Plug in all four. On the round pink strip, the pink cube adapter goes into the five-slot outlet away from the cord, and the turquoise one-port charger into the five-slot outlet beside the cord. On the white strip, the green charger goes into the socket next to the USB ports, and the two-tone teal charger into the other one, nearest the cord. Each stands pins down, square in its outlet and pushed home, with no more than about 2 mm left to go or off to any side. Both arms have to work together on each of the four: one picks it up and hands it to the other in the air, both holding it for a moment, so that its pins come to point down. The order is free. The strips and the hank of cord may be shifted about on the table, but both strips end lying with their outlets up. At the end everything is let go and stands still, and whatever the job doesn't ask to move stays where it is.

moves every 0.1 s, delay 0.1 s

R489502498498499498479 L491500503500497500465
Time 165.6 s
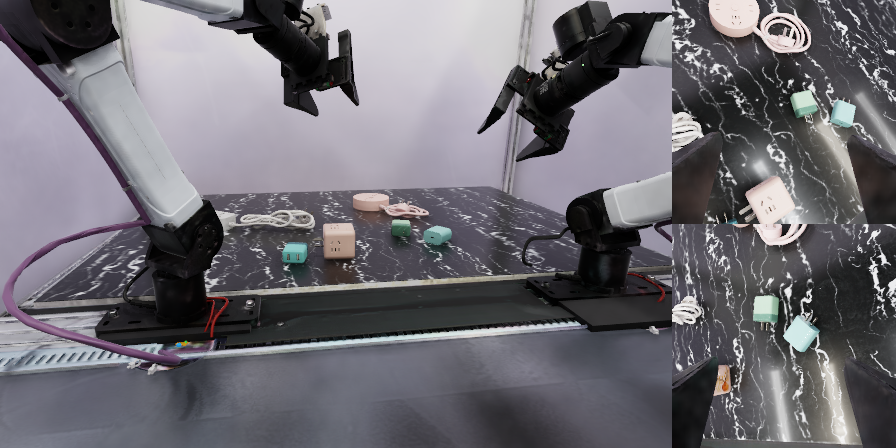C517 R577519436472551581584555494086 L501502446549540578587477457087

R478503497495498496479 L482500506500494500465
R467506495494498494485 L470500510500490500476
R466503498494502493500 L461500513500487500500
R473498502498507494500 L463499510501488500500
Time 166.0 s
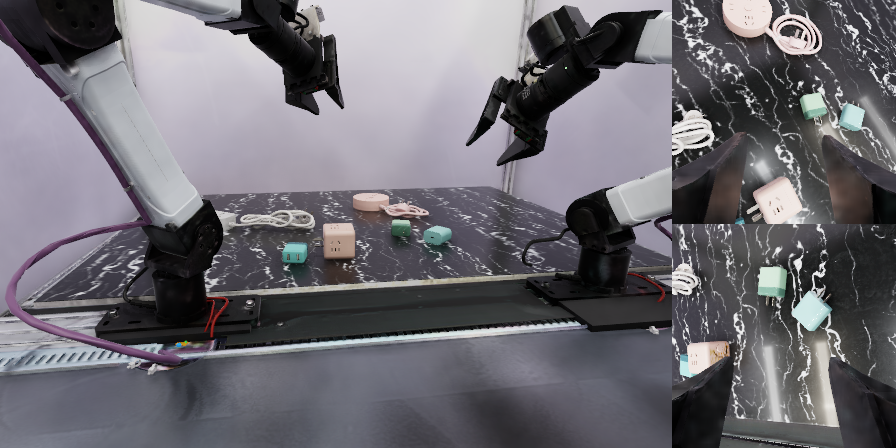C517 R567524433466559573586550499066 L496502448544540580590477462052

R474495504499509495500 L462498510501488500500
R473495505500509496500 L461498510501488500500
R470496504500508496500 L458499512501487500500
R467498503500506496500 L458499511500487500500
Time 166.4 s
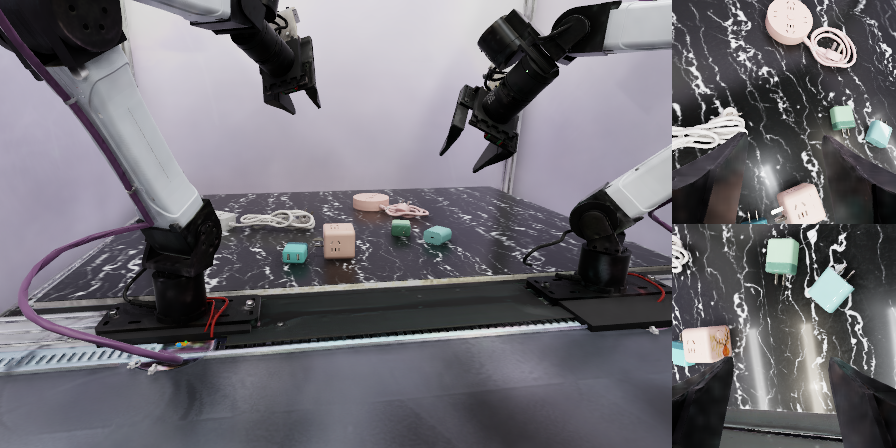C517 R555527431470567568590543497066 L484502452533540585594477475052

R465498503500506496500 L459499511500487500500
R465498502500505497500 L460498510501488500500
R463497502500505497500 L462497511501488500500
R463499501499504497500 L465497511501489500500
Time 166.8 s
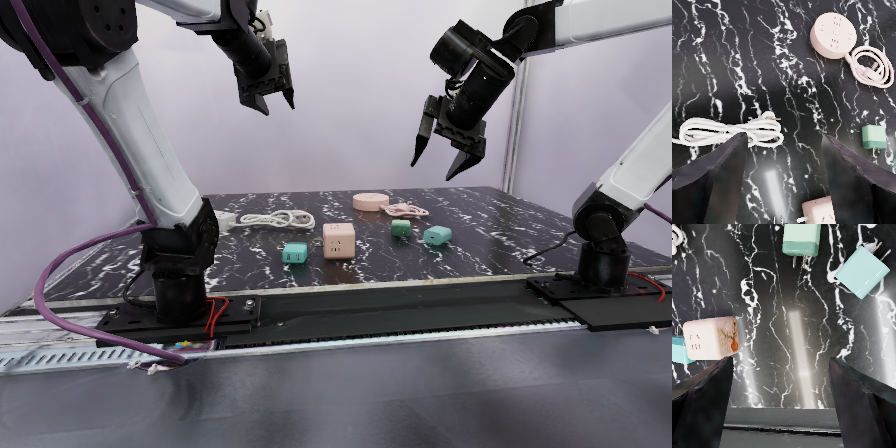C517 R542531430475573564593536495066 L471502456519541589597477489052

R463499501499503496500 L468497511501490500500
R462501500499502496500 L473497511501492500500
R462501499499502496500 L477496510502493500500
R463502498499501495500 L481493509503494500500
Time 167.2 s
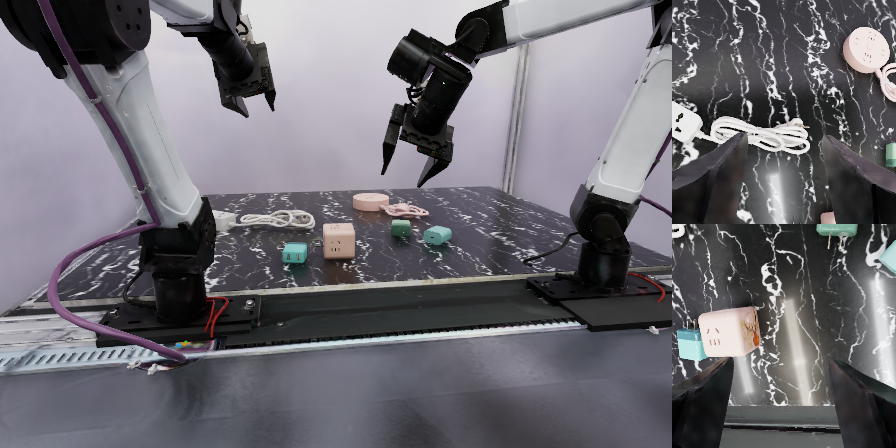C517 R529535428478578559595531494066 L461504459509542590597477501052

R463503498499501495500 L488491507503496500500
R463504498499501494500 L493490506504498500500
R464504497498501494500 L497490506504499500500
R464506496498500494500 L498489505504499500500
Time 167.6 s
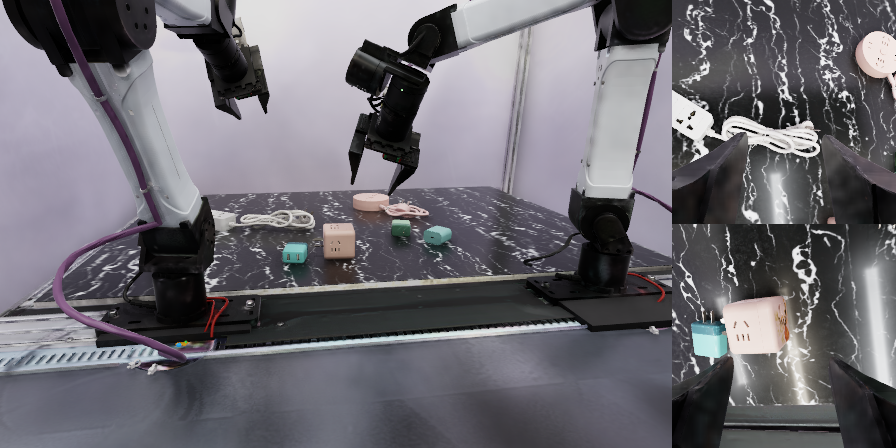C517 R515538427482581555596526494066 L457505459506543590597477504052

R465507495497499494500 L498489505504499500500
R466507494497499494500 L498489505504499500500
R465509493496498493500 L498489505504500500500
R464510491495498493500 L498489505504500500500
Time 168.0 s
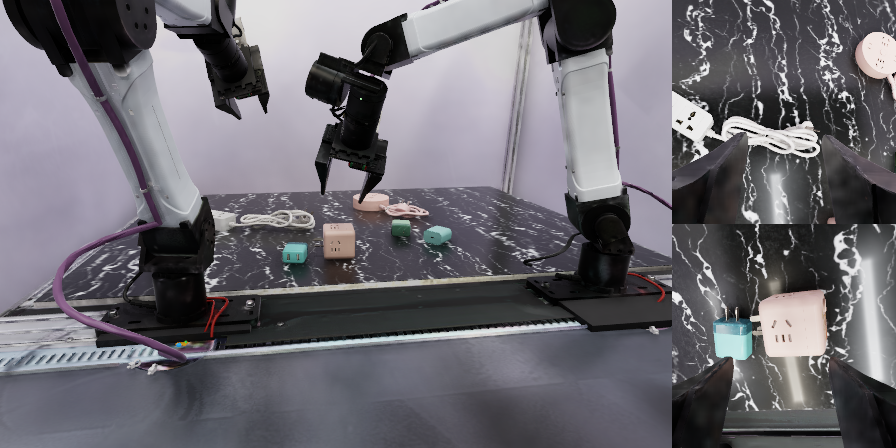C517 R502543426485584552598521494066 L457504460506543590597477504052

R466511490494498492500 L499491504503500500500
R471512490494498492500 L500495502
R479511490495498492500
R486509490496498493500
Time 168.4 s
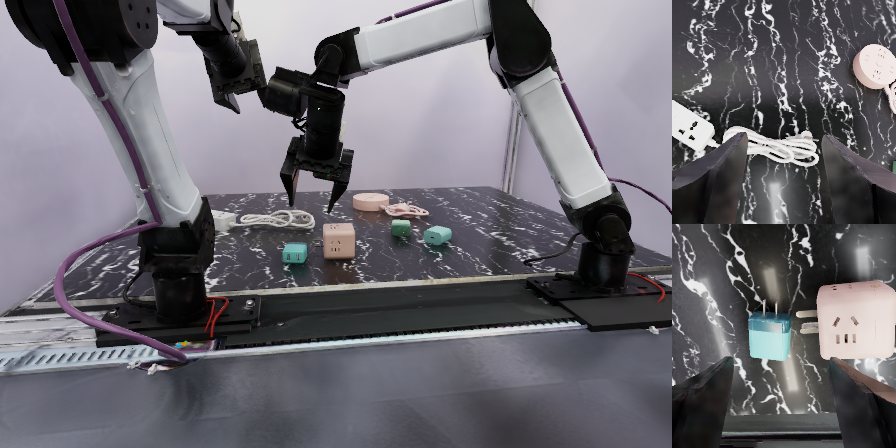C517 R488548425488587547598517495066 L457502461506540592597477504052

R491506491496498494500
R493503492497498495500
R496503494498499495500
R499503494499499496500
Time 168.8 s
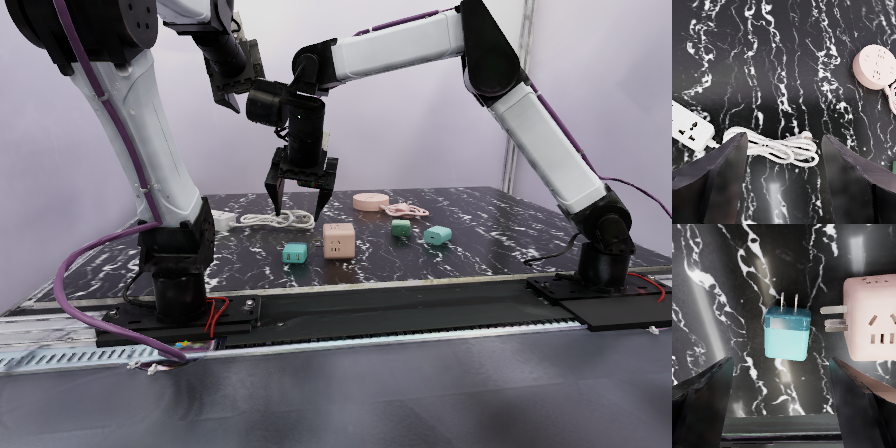C517 R482551424490589544599513496066 L457502461506539592597477504052

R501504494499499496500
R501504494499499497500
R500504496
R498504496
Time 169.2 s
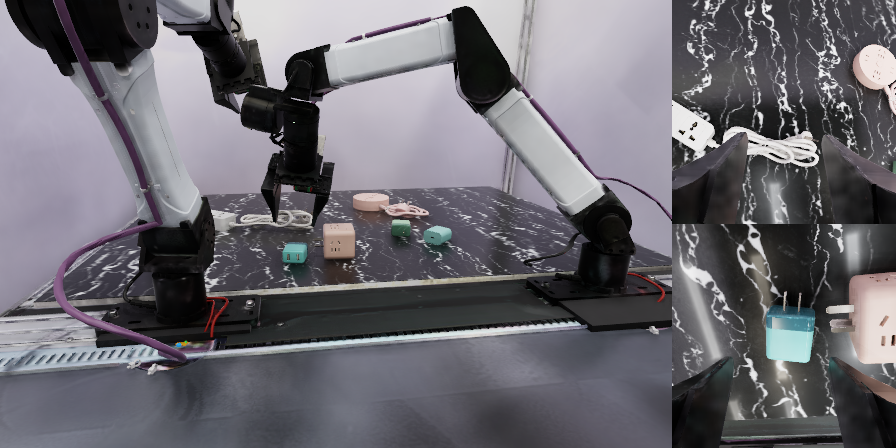C517 R482554423492590542599511496066 L457502461506539592597477504052

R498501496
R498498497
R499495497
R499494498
